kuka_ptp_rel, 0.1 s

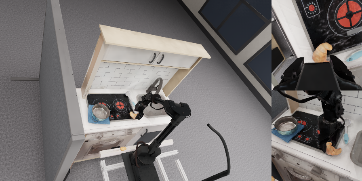R joints -12 7 37 2 49 -86, 246 -58 56, -1 0 -100, 96 -29 -1, 49. Camera -220 491 847, 54 -50 -67, -29 -86 42

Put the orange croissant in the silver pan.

PTP_REL {A1 -0.07, A2 0.02, A3 -0.05, A4 0.00, A5 0.02, A6 -0.01}
GRIP(49.8)
